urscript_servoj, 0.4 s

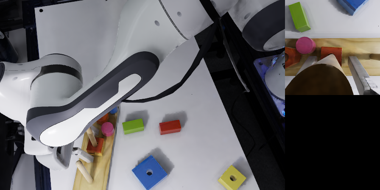R joints 8 51 -7 -72 15 101 -118, 645 74 49, -37 12 -92, 34 94 -1, 62. Camera 575 371 815, -12 -47 -87, -97 24 0
servoj([0.1457, 0.8855, -0.1272, -1.2645, 0.2653, 1.7696, -2.0676])
rq_move(53)

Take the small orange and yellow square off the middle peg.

servoj([0.1439, 0.8947, -0.1269, -1.2723, 0.2731, 1.7885, -2.0580])
rq_move(84)
